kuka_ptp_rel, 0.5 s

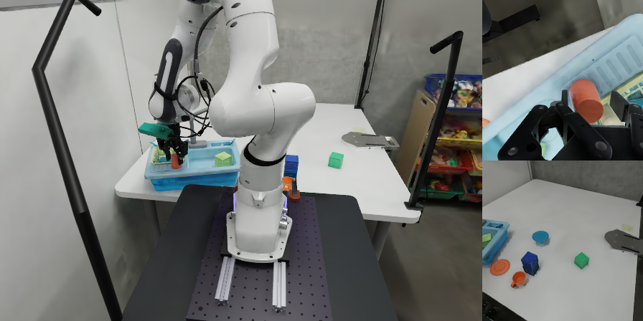R joints 30 25 15 -137 -20 160 86, 330 359 127, -1 -1 -100, 39 92 -1, 60. Camera -662 -32 725, 86 11 -50, 13 -99 0

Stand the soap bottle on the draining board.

PTP_REL {A1 -4.98, A2 -6.91, A3 5.06, A4 -4.44, A5 2.64, A6 -2.27, A7 -7.51}
GRIP(59.6)
